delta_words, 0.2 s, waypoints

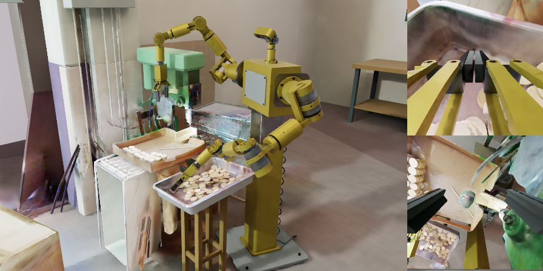R -258 562 2179, 1 100 2, 41 -2 91, 91. L -153 902 1672, -57 76 32, 43 -5 90, 2. Camera 1468, 0 34 94, 100 0 0

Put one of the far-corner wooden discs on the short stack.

R away 2 tipaway 0 L left 1 down 1 near 7 tipaway 0 open 1
